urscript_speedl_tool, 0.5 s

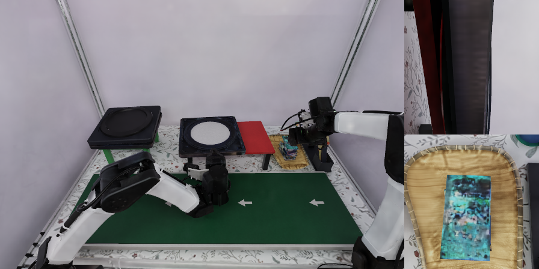R 386 538 653, 0 80 61, 100 0 0, 80. L 29 528 564, -5 -2 100, 0 -100 -2, 41. Camera 667, -1 60 80, 100 2 0

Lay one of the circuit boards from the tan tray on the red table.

speedl(in_tool([-0.001, -0.002, 0.050, -0.03, 0.00, 0.04]), a=5) # right
rq_move(26) # right
speedl(in_tool([-0.001, 0.000, -0.001, 0.00, 0.00, 0.00]), a=5) # left
rq_move(133) # left
